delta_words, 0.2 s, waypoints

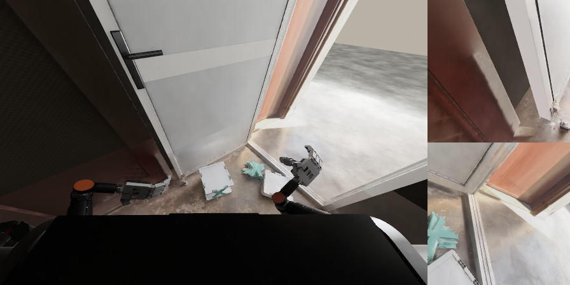R 489 647 433, -14 70 70, -99 -5 -15, 141, tips -102 -34 149, -164 -201 127, -135 -219 125, -105 -237 123. L -443 754 325, -27 38 88, 96 7 26, 144, tips -104 35 147, -157 205 127, -127 221 126, -94 234 127. Base. Camera 1156, 0 75 66, 100 1 0

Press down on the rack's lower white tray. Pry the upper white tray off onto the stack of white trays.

R right 0t500500500m500500500 L right 0 open 1t500500500r500500500 B507503501
